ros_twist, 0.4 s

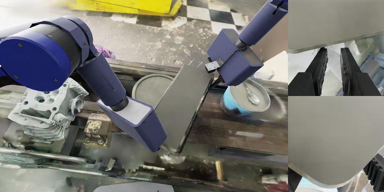R 608 -299 111, -1 10 -100, 99 13 1, 47. L 401 -50 125, -36 -41 -84, -61 -58 54, 13. Base. Head -6 60. Camera 330 -9 491, 50 -10 -86, -9 -99 7

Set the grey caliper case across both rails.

right_twist: {linear: {x: -0.105, y: -0.040, z: 0.068}, angular: {x: -0.03, y: 0.00, z: -0.61}}
right_gripper: {position: 0.044}
left_twist: {linear: {x: 0.061, y: 0.067, z: 0.062}, angular: {x: -0.04, y: 0.01, z: -0.60}}
left_gripper: {position: 0.013}
cmd_vel: {linear: {x: 0.000, y: 0.000}, angular: {z: 0.000}}
head: {pan: 0.00, tilt: 0.00}
